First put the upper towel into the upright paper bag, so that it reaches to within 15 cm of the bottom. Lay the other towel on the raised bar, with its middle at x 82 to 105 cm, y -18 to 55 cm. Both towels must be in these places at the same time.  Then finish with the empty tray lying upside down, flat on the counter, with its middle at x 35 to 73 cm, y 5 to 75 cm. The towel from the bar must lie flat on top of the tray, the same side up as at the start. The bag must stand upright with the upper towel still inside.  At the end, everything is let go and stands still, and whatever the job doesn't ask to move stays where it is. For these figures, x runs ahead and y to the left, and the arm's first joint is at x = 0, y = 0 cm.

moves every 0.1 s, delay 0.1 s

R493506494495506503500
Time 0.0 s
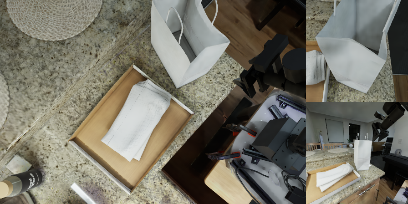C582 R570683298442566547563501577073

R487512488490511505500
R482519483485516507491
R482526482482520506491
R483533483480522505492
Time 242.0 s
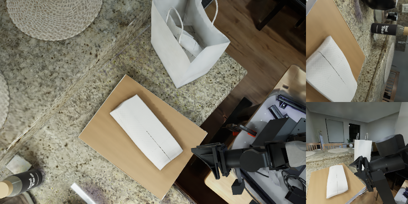C582 R540718239412546487455411490057

hold
hold
hold
hold
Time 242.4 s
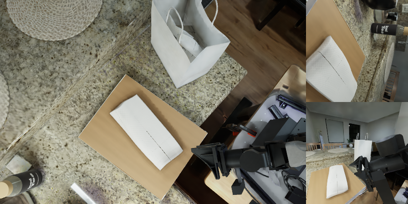C582 R540718239412546487455411490057

hold
hold
hold
hold
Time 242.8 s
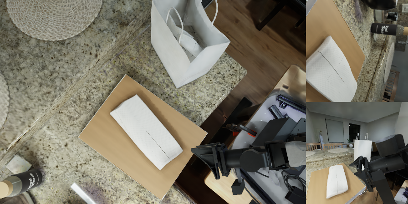C582 R540718239412546487455411490057

hold
hold
hold
hold
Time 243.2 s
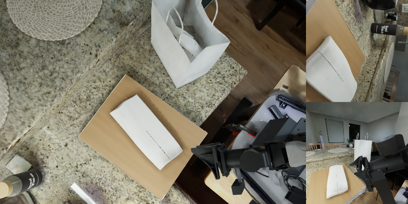C582 R540718239412546487455411490057

done
